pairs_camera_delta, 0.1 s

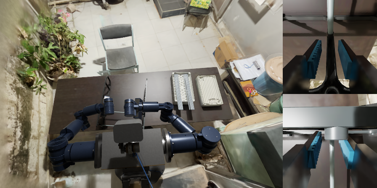R 16 165 1171, 33 36 87, -8 93 -36, 24. L -342 142 1183, -38 32 87, -8 92 -37, 23. Camera 1277, -1 -37 -93

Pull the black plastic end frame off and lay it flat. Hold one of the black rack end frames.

R: position x=+1 y=+1 z=+2 rotation rx=-0.4 ry=+0.5 rz=-0.2 grip=-2 | L: position x=-1 y=+1 z=+2 rotation rx=+0.5 ry=-0.8 rz=+0.4 grip=-1
